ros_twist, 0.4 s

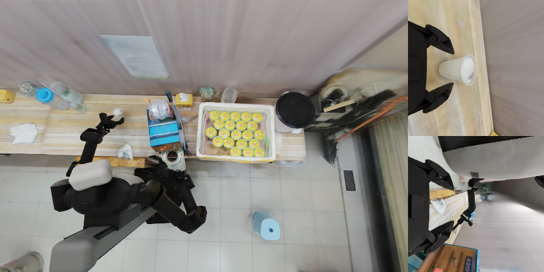R 179 -100 294, 39 92 0, 92 -39 0, 92. L 629 238 52, 72 -19 -66, -27 -96 -2, 88. Camera 90 -529 1456, 22 0 -98, -5 -100 -1

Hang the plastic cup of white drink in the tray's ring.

right_twist: {linear: {x: 0.000, y: 0.000, z: 0.000}, angular: {x: 0.00, y: 0.00, z: 0.00}}
right_gripper: {position: 0.092}
left_twist: {linear: {x: 0.020, y: -0.006, z: -0.009}, angular: {x: 0.00, y: 0.00, z: 0.00}}
left_gripper: {position: 0.088}
